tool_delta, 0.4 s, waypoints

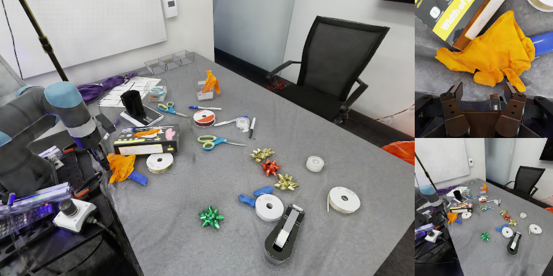R -402 562 498, 0 100 -1, 68 0 -73, 60. Camera 617, -3 68 73, 100 5 0

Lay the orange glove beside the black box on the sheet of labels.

R502499530501486500500
